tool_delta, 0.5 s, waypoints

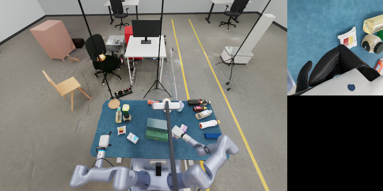R 276 1142 444, -4 100 2, -78 -5 62, 83, tips -24 81 132, -36 151 142, -32 79 89, -45 82 71, -59 81 57. L -339 1118 396, 30 85 44, 4 -47 88, 100, tips -1 72 139, 12 159 143, 18 81 91, 33 83 75, 50 82 65. Camera 1285, -2 77 63, 100 3 0

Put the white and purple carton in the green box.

R542595497504495454454
